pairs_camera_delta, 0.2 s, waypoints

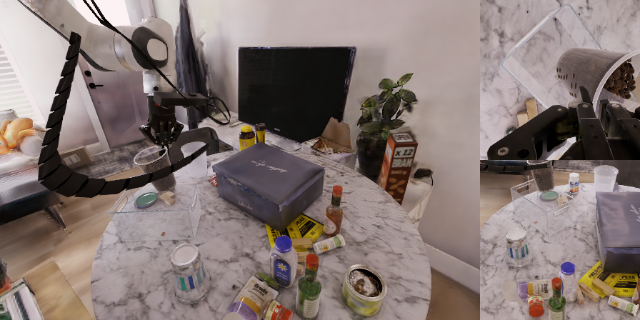R -227 -23 698, -4 95 29, -68 19 -71, 9. Camera 573, -7 -88 -47

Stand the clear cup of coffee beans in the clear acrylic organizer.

position x=-86 y=+19 z=+24 rotation rx=-1.9 ry=+14.3 rz=+18.1 grip=-1
